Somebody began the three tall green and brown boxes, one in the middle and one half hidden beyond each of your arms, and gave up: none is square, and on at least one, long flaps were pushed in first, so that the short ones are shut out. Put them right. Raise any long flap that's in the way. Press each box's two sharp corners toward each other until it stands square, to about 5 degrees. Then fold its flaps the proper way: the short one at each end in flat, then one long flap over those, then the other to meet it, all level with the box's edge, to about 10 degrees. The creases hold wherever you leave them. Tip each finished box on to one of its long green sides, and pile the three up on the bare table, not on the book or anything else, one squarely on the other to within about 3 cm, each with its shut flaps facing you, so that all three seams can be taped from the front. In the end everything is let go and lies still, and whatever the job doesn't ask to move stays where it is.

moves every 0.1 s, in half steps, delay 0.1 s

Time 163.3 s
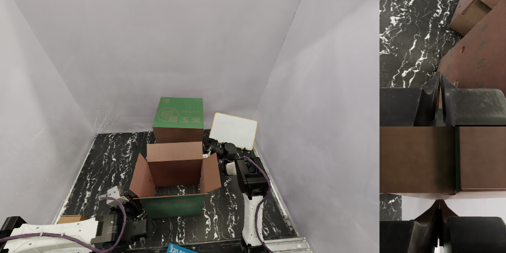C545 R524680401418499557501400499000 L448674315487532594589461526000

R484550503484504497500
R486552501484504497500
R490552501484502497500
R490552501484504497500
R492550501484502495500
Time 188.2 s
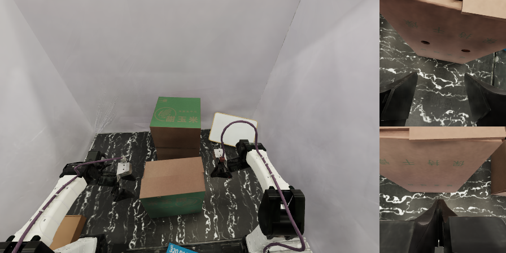C545 R529673335411546496494497600000 L445674322583554514522492403075

R478510470483494511500 L546492502510518473500
R478510472483494511500 L546494498508518473500
R478510474483494511500 L546494496508518473500
R478512476483494511500 L544494495508516473500
R478510478483494511500 L542492495506516472500
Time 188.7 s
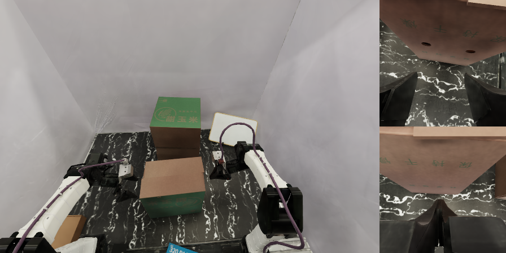C545 R528675334411545493491498600000 L447677323584552514520494402075

R480508478483496509500 L541486495506516474500
R484504479483496509500 L541478493504516474500
R486502479485498509500 L539478491504514474500
R486500479483498509500 L539476491504514474500
R486500479483498509500 L539476491504514474500
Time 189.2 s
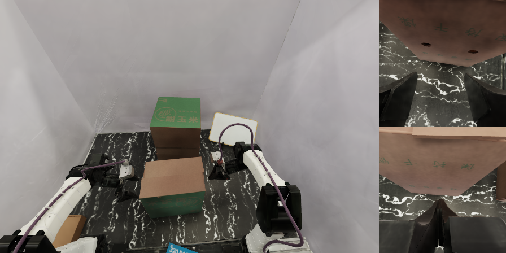C545 R527675334411545492489498599000 L448678324585551514518496402075

R487500481483498507500 L535476491502512476500
R491500483488500505500 L527478492500510480500
R497498488492500503500 L519482493499506484500
R499496492 L513486493499504488500
R500496498 L508490495501504492500
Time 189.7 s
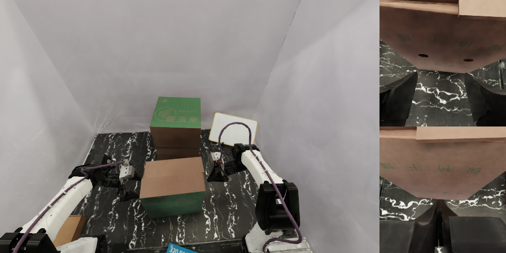C545 R525676331410541488489505599000 L451676323589544510513495401075

L504494496
L502498496
L500500498
hold
hold
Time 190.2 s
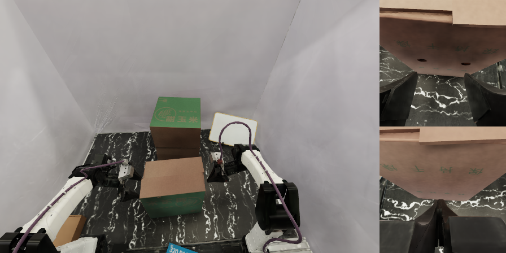C545 R525676331409541487489505599000 L452675323591541509512496401075

hold
hold
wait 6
R496500502 L502500502
R492500501 L506500502
R480500500 L516500505
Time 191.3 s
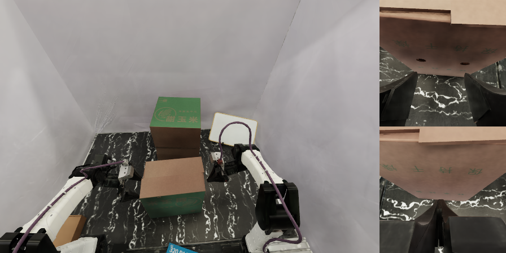C545 R525676331409541488488504599000 L453675322591541508511495401075

R470500496 L523500508
R462500493 L527502510
R461498491 L529502514500494504500
R467498491498506500500 L525500516500492504500
R470500494498506500500 L521500518502492504500
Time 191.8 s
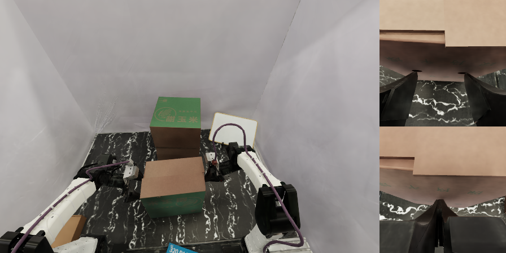C545 R520676332410542488488503599000 L458675322591542505509493401075

R475498492 L515496519504492502500
R473496490 L513496517504494500500
R471482488496496504500 L511480515506498498500
R471468488498494506500 L511466515506498498500
R471442486500494506500 L511442513508500499500
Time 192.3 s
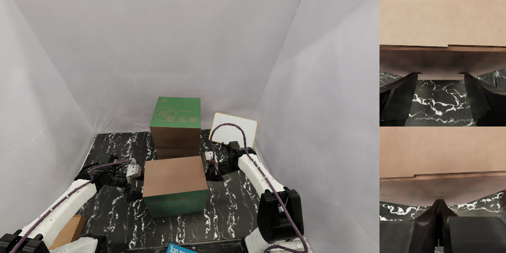C545 R520675332411545492492503600000 L459675322590544508513491401075

R471418484497494508500 L511416515508500499500
R473400482501496510500 L515390515516502495500
R476390476505496510500 L519376514521504494500
R474384472513496511500 L521372514531508494500
R474376470521498512500 L523364514539510495500
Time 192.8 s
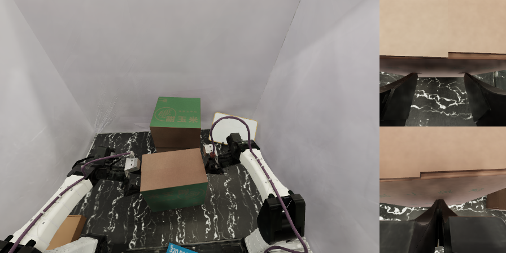C545 R519661336411546496492494599000 L458662325587547512515497401075

R474372472527498512500 L523360514544512495500
R472372474531496512500 L521360514551514494500
R470374478531494512500 L521362514553514494500
R469380482533494513500 L521366514553516494500
R471386482533494513500 L523370514552516496500
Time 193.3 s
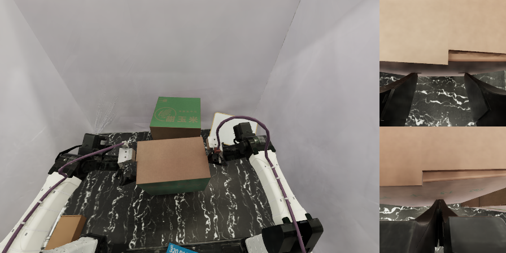C545 R519639337411544510495470595000 L458641329586546522514521403075

R471388482533494513500 L525372516552518496500
R471388486537494511500 L525376518554518496500
R471388488539494511500 L525380518554520496500
R471392492541492511500 L525384518554520496500
R470392496543492511500 L527386518555520494500
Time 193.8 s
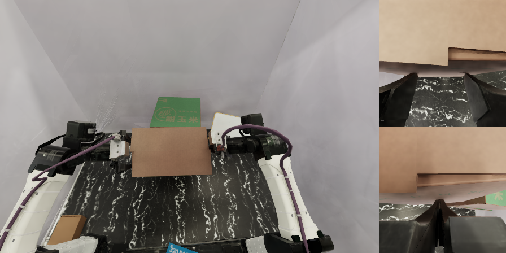C545 R520622337411541522498449586000 L458622333586542530509546412075

R472396504545492512500 L526392524555520494500
R471400512547492510500 L526396530557520494500
R470404520549490510500 L527400536557520494500
R470404526551490510500 L525402540559520495500
R468412528554488508500 L523404538561520495500
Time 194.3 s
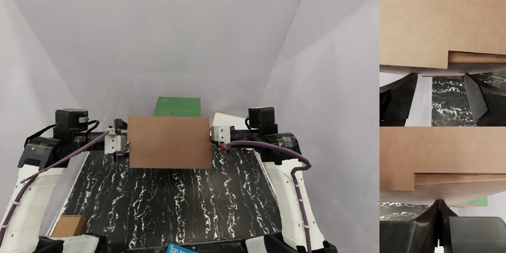C545 R520607340412534533500431572000 L458609340586535536504566425075

R466418529556488506500 L524406532563520495500
R468426528558490505500 L524410526563522495500
R468428526560490505500 L525410520563522493500
R468434524562490505500 L526414522565522493500
R470438522562492505500 L528418522565524493500
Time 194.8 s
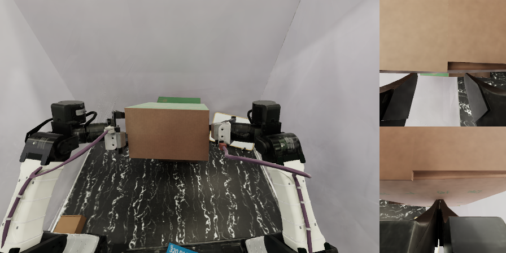C545 R520599347412525541500415553000 L457601348586528543501583445075

R472444528562492503500 L530430528565526493500
R471446534562492503500 L530440532565526493500
R474452546564492503500 L529448542563528493500
R476456554564492503500 L528452550563528493500
R481456565560494503500 L530454558559528495500
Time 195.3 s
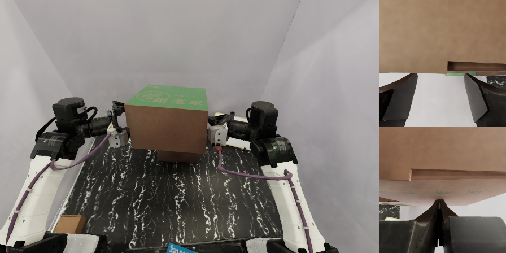C545 R519598355413516547499405530000 L457597359587516547499595469075

R484456575556494502500 L529460566555528494500
R485462565544494501500 L531464545542526495500
R486476573534494503500 L529470544532524497500
R484478573526492502500 L529470544526522496500
R485470567524492502500 L527464542524522496500
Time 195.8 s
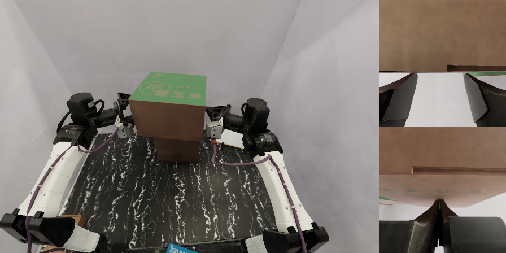C545 R519598370414509550498401515000 L457599375589509545499599483075

R485468569524490504500 L526464550524520496500
R483474567522488504500 L524466550522518498500
R483474561522488504500 L524464546522518498500
R481482565520488504500 L522474550520516498500
R481492565518488503500 L522484552518514497500
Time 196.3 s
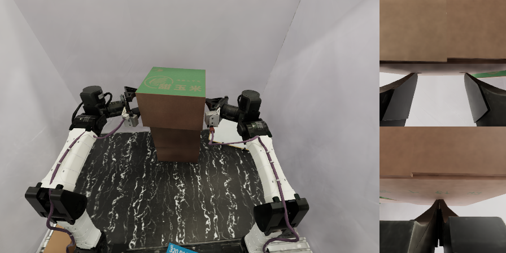C545 R520600386414508550498401512000 L458602391590507543499599486075

R481492559518490503500 L520486546518514497500
R482494553516490503500 L521486540518514497500
R481492541516490501500 L522484530518514497500
R482484531518490501500 L521476520518514497500
R482482523518490501500 L521472512518512497500
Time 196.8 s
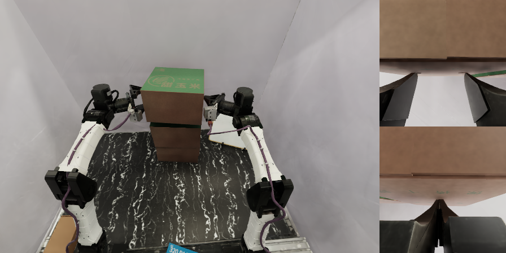C545 R520605399414508550498401513000 L458608403590507542499599485075

R483482517518490503500 L520468504518512497500
R481480511516492503500 L520468498518512499500
R481480509516492503500 L520466496518512499500
R481480507516492503500 L518466495518512497500
R481482509514492501500 L518472495514512497500
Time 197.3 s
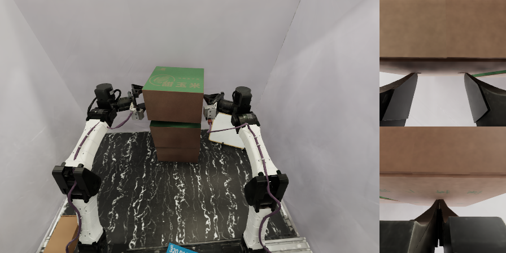C545 R520607403413507549499401511000 L458609407590507542499599487075

R483486511514492501500 L520474496514512497500
R483486511514492501500 L520474498514512497500
R484488503512492503500 L521470492514512497500
R482482499512494503500 L521466488514512497500
R482476495512494503500 L519460483516510497500
